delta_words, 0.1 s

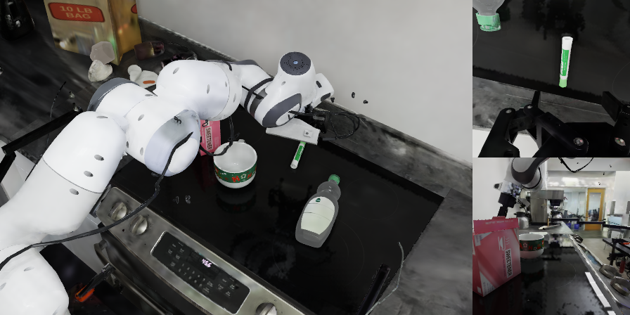R 167 1014 1069, 14 93 34, -94 1 35, 88. Camera 1126, -1 72 69, 100 2 0

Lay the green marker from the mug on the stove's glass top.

R left 8 up 2 near 13 tipnear 2 cw 1 tipleft 1 open 1
